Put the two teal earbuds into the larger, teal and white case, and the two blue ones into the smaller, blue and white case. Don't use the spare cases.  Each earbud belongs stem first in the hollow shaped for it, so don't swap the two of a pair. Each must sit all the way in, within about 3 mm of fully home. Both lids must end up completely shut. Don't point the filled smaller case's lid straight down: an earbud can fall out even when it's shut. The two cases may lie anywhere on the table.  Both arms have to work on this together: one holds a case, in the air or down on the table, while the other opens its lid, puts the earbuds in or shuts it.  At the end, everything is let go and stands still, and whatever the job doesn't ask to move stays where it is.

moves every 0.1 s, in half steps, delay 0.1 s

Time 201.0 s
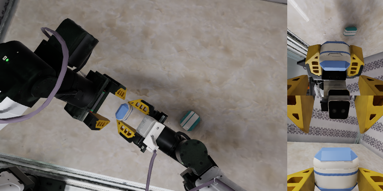C576 R483653281417496556555479580044 L480640278553584485555480581055

R539548530477516462490 L502494502
R543552536474518457490 L502494502
R545564535469518452490 L503492503
R543574529466516448490 L503492503
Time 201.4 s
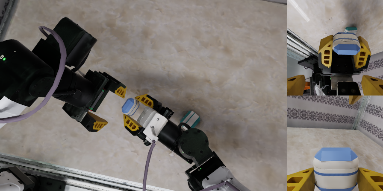C576 R487658285422513561557477579044 L480640278552584484556480581060

R546580524462514447490 L505492503
R548578520462512447490 L503496503
R549574518462510447490
R550570513462506447490 L502504502
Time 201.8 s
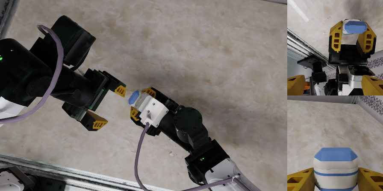C576 R492666291431539561557476579044 L480638278553583485556479580060

R550572511460504448490 L502504502
R551582507455502446490 L502504502
R552596503451500445490 L502504502
R552600497449498446490 L502504502
